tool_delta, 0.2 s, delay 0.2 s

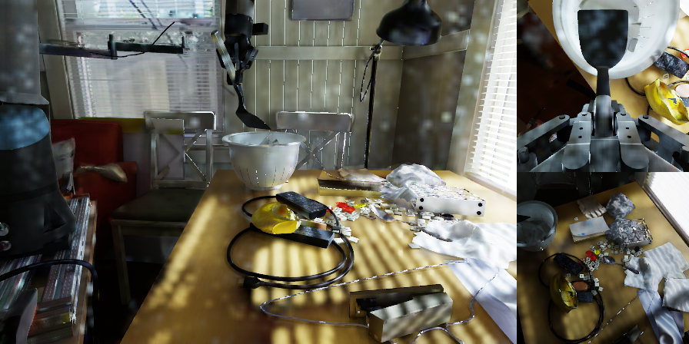R -66 -17 921, -9 99 -9, 82 2 -57, 18. Camera 322, 0 27 96, 100 0 0

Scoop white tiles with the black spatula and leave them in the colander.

R502499500499500501483
